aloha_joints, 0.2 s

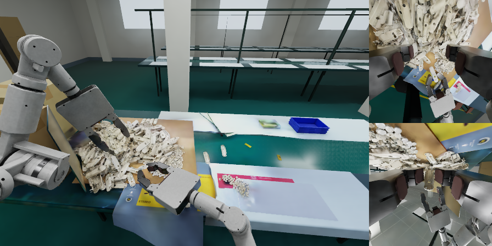R joints 97 -112 -98 -86 44 48 110, 535 193 71, 59 77 -24, -79 61 0, 25. L joints -154 -85 111 -90 -41 128 -79, 629 333 174, 22 -20 -95, 57 -77 29, 101. Torso joints 172. Base. Camera 57 -1 662, 83 0 -55, 0 -100 0
[-2.683, -1.484, 1.929, -1.572, -0.707, 2.236, -1.373, 0.99, 1.696, -1.960, -1.710, -1.497, 0.760, 0.829, 1.927, 0.25, 0.172, 0.000, 0.000, 0.000]

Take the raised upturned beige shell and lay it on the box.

[-2.688, -1.516, 1.951, -1.515, -0.716, 2.236, -1.439, 0.99, 1.696, -1.960, -1.710, -1.496, 0.760, 0.829, 1.927, 0.25, 0.172, 0.000, 0.000, 0.003]
